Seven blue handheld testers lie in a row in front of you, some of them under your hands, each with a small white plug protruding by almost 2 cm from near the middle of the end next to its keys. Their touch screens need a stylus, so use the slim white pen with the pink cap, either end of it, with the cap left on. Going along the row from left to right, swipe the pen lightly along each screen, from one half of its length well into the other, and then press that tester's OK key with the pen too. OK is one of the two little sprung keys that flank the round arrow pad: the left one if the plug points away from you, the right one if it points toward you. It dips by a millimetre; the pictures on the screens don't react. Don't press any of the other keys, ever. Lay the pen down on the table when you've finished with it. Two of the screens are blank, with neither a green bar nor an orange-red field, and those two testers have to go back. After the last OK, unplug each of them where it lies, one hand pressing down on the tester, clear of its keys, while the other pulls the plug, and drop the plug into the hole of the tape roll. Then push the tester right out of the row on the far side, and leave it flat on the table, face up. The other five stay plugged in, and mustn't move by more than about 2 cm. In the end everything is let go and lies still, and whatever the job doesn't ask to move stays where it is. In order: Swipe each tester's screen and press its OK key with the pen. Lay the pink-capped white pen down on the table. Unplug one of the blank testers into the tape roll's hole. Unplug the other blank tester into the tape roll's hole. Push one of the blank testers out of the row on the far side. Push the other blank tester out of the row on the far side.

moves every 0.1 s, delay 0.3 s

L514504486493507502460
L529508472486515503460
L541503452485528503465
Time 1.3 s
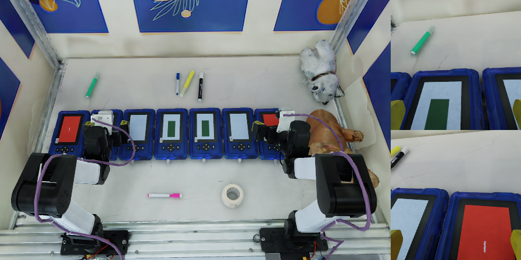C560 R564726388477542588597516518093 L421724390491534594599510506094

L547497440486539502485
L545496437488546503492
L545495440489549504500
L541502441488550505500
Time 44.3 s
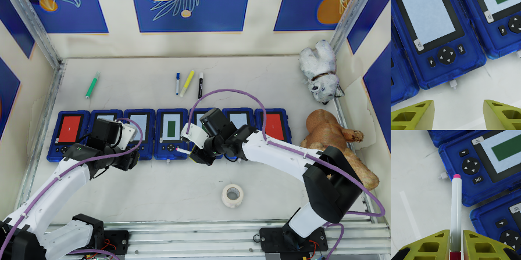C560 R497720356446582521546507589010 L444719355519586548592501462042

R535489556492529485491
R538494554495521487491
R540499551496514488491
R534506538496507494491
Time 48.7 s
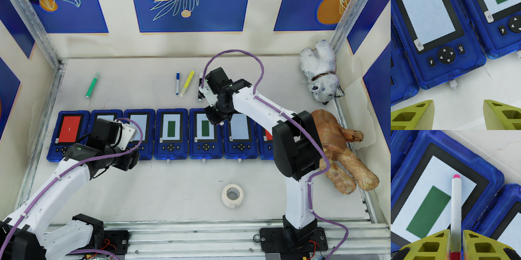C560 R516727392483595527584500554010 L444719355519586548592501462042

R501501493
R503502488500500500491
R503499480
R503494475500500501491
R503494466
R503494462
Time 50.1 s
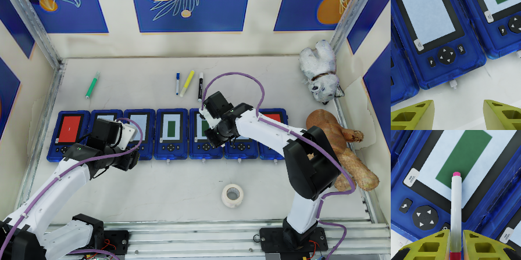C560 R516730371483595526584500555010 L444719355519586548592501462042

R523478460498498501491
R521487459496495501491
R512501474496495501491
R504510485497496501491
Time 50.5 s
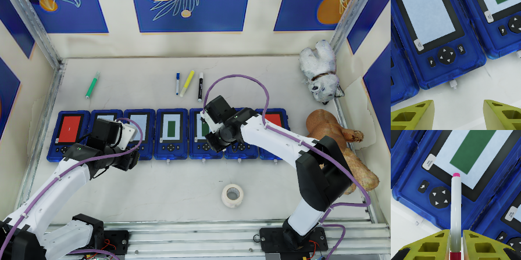C560 R517724365481594528584501555010 L444719355519586548592501462042

R501511493498499500491
R501508499501502499491
R500504501
R500503500
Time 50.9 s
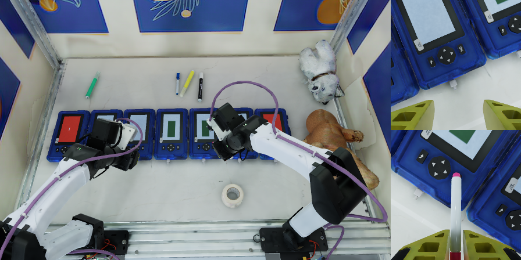C560 R521725358482595526583501555010 L444719355519586548592501462042

R502503500
R502503499
R502503499
R502503499
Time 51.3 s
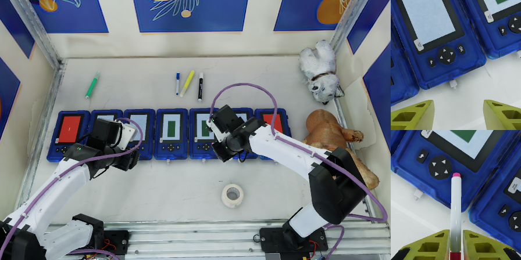C560 R521725358482595527584500555010 L444719355519586548592501462042

R502503499
R501501499
hold
hold
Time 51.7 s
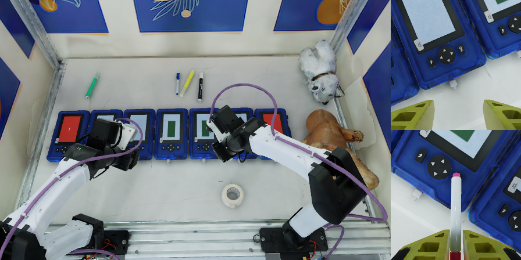C560 R521726358482595527584500554010 L444719355519586548592501462042

hold
R500506500
R500511500
R500513500
R500511501
R500506501500500500491
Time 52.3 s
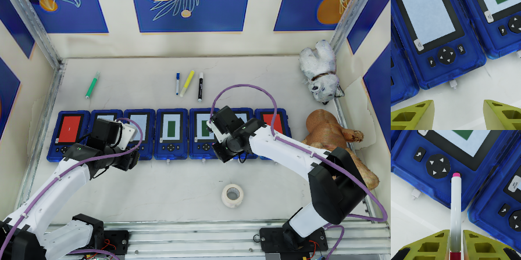C560 R521727358483595527584500554010 L444719355519586548592501462042

R501505499499500500491
R502505499
R502506498498500499491
R502491498
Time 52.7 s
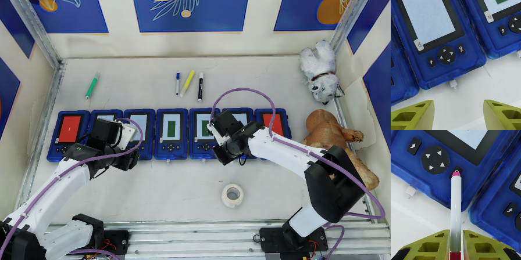C560 R522730357483595526584500554010 L444719355519586548592501462042

R502476498500500500491
R506470509499500501491
R509466520498500503491
R520469535498503503491
R531476543497506502491
R537489543495507500491
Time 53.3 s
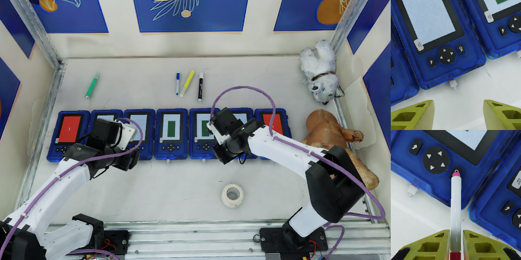C560 R522727358484595526584500554010 L444719355519586548592501462042

R537494542494507500491
R534498542494507501491
R532499543495506501491
R524503538498503503491
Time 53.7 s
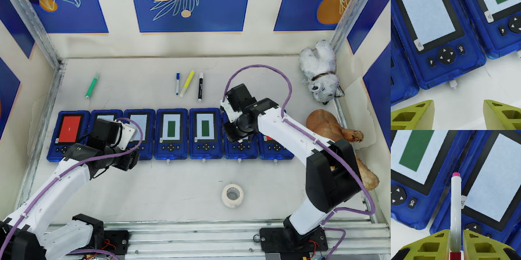C560 R532721374486595529590500543010 L444719355519586548592501462042

R516507533501501503491
R505507513501499504491
R496504503503498504491
R495505493501498503491
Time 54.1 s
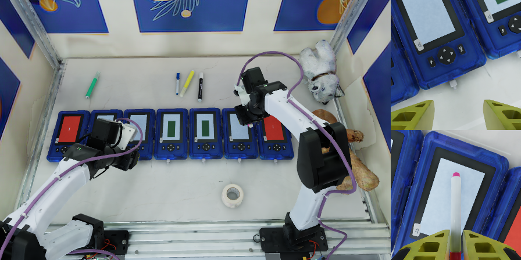C560 R543724389491596528595500532010 L444719355519586548592501462042

R498510484498499502491
R499503479499499501491
R501498475500500500491
R501497466
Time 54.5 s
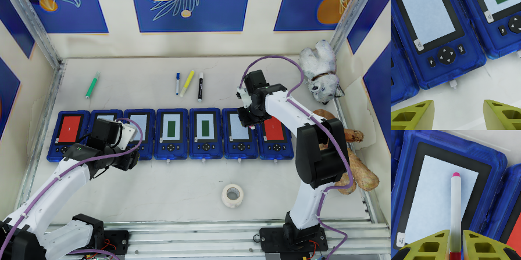C560 R545729389492596526595500531010 L444719355519586548592501462042

R501496461
R502497460
R502496460
R503496462
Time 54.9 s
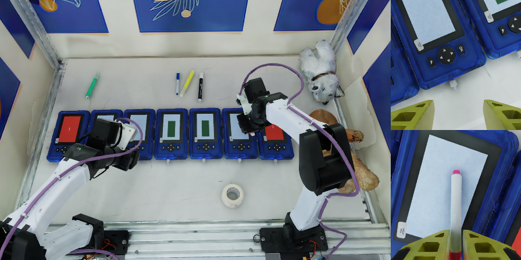C560 R545731383491596528595499531010 L444719355519586548592501462042

R503496463
R503487468
R503478473
R509473470498499501491
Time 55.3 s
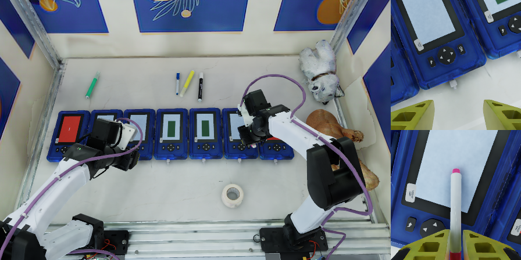C560 R545731372492596527595500532010 L444719355519586548592501462042

R516472464499498502491
R519480461498497503491
R519489460496497503491
R512501475496496503491
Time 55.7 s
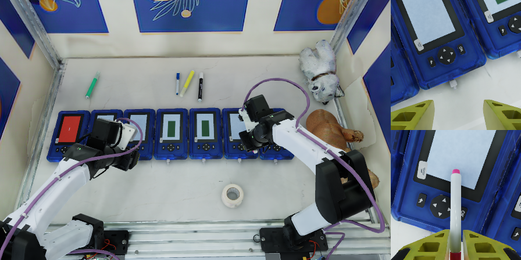C560 R545727366490595528595500532010 L444719355519586548592501462042

R503508488497496503491
R499508495498498501491
R499505499500501499491
R498502501
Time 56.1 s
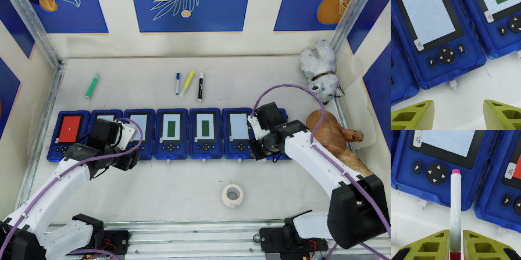C560 R550724357490596528595500532010 L444719355519586548592501462042

hold
hold
hold
hold
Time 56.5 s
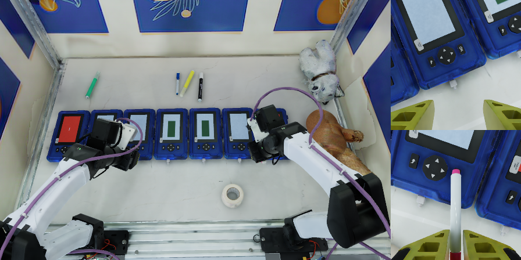C560 R550726356491596527595500532010 L444719355519586548592501462042

hold
R500506500
R500513500
R500514500
R500511501
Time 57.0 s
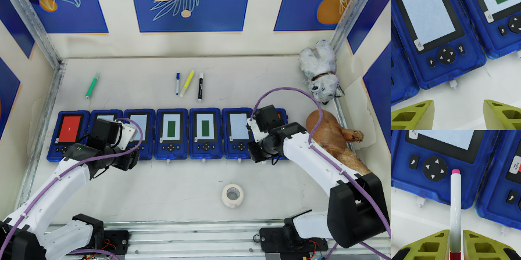C560 R550727356491596527595500531010 L444719355519586548592501462042

R500506502
R500504500500500500491
R501504499
R501504499499499500491
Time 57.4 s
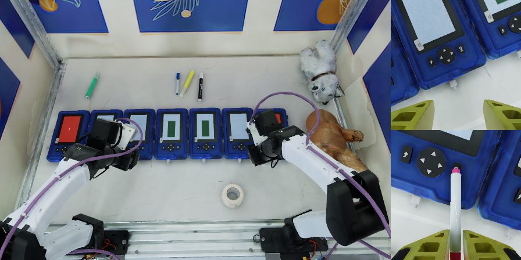C560 R550731355492596526595500531010 L444719355519586548592501462042

R501491498
R501477498
R505470509500500502491
R508464521500501504491
R519469534499505503491
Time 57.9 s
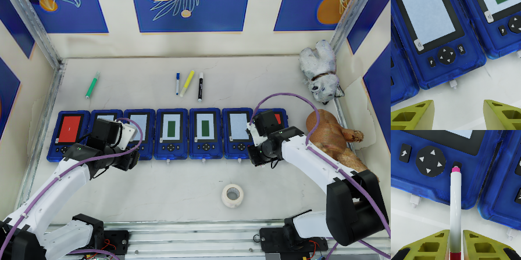C560 R550731355492596526595500531010 L444719355519586548592501462042

R528478541495507502491
R535489543493511501491
R538492543493515500491
R537495542493514500491
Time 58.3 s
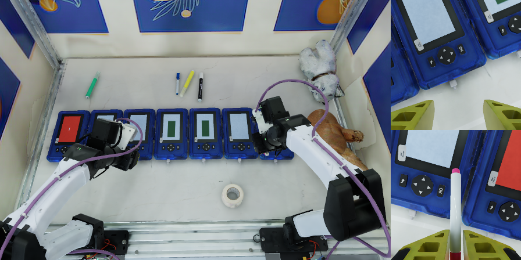C560 R555723364493595529597500524010 L444719355519586548592501462042

R537498542494513499491
R530504537497510500491
R524509532499508500491
R514509512500505500491
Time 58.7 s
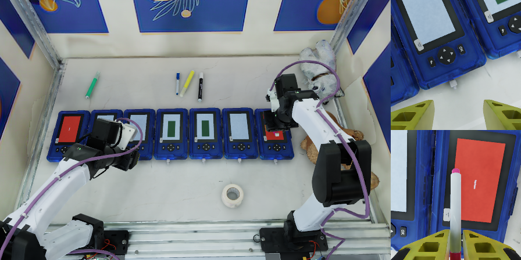C560 R566722381498597526600500509010 L444719355519586548592501462042

R508507501
R505507491500501500491
R505511483497501500491
R504504478
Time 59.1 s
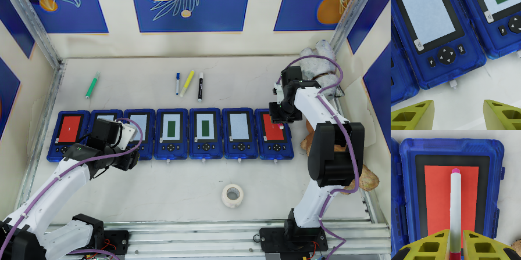C560 R572727389500597522600500501010 L444719355519586548592501462042

R503499474499500500491
R502498466
R501497461
R501497459
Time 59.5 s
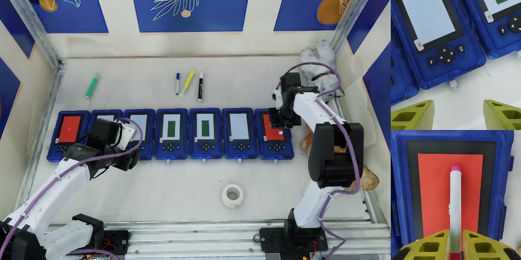C560 R572731385500598522600500501010 L444719355519586548592501462042

R500496459498499500491
R500496461
R500496462
R500488467
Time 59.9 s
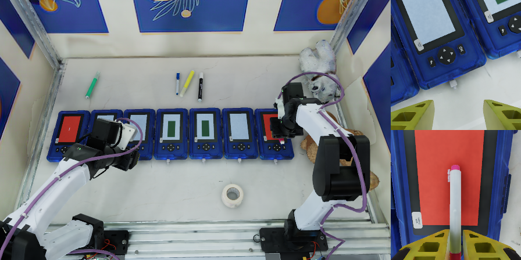C560 R572732376500598521600500501010 L444719355519586548592501462042

R500479471497499500491
R505473470499497502491
R510472465499496504491
R513478463500496505491
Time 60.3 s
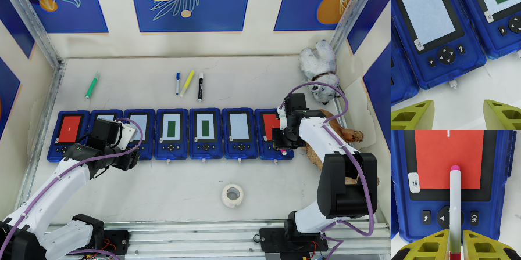C560 R572731366500598522600500501010 L444719355519586548592501462042

R514488461498496505491
R505502473497495505491
R499508487498495504491
R496508494498497502491
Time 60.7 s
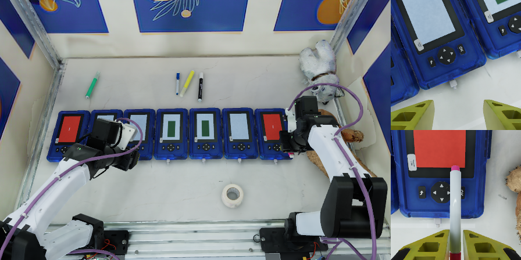C560 R577724360500597525600500501010 L444719355519586548592501462042

R498506497499500499491
R499503500
hold
hold
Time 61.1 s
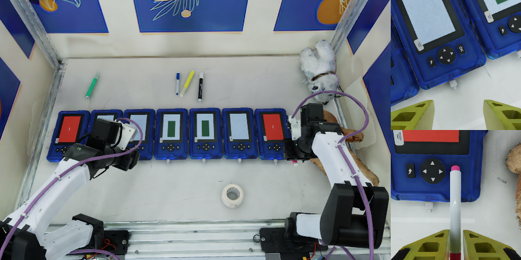C560 R578726354499598522600501502010 L444719355519586548592501462042

hold
hold
hold
R500505498
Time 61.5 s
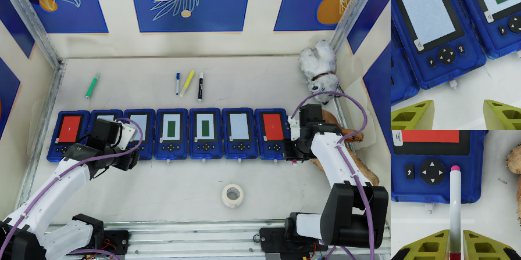C560 R578727355500597523600500501010 L444719355519586548592501462042

R500510497
R500512497
R500510500
R500507503
R500506504
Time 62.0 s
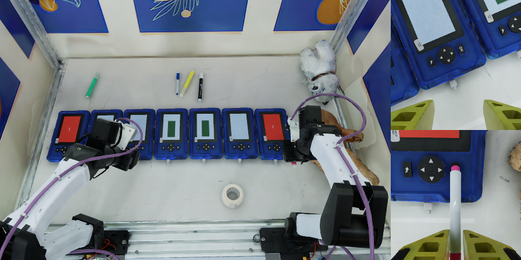C560 R578729354500598522600500501010 L444719355519586548592501462042

R500505500500499500491
R500505498498499500491
R500505497
R500506496
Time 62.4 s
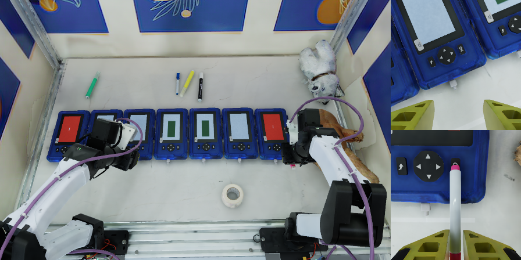C560 R578731353500598521600500501010 L444719355519586548592501462042

R500492499499502501491
R500478501501505502491
R487472500502504501491
R474467499503502501491
R451472495508492502491
R437477493512485504491
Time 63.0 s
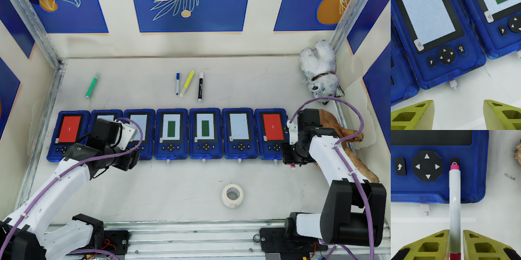C560 R578731354500598521600500499010 L444719355519586548592501462042

R426481488514474508491
R422488482514466511491
R426489486516462513491
R427486490519460514491
